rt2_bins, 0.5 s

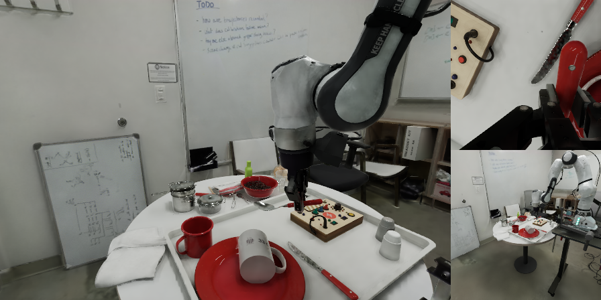R 474 87 166, 0 -19 -98, -46 87 -17, 15. Camera 127 485 445, 85 -46 -26, -48 -87 -3

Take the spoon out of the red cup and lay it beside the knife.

0 99 105 98 149 113 89 254
